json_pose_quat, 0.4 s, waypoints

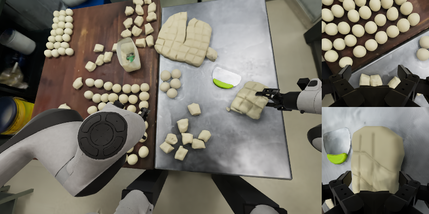R 561 -331 60, 29 45 -84, -45 -71 -54, 85. L 401 231 266, 11 18 -98, 87 -50 0, 85. Camera 368 54 763, 21 18 -96, 4 -98 -17
{"right": {"position": [0.561, -0.331, 0.060], "rotation": [0.268, -0.922, 0.268, -0.080], "gripper": 0.085}, "left": {"position": [0.401, 0.231, 0.266], "rotation": [0.053, -0.860, -0.499, -0.093], "gripper": 0.085}}

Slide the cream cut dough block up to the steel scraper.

{"right": {"position": [0.582, -0.317, 0.053], "rotation": [0.290, -0.932, 0.209, -0.065]}, "left": {"position": [0.400, 0.231, 0.266]}}
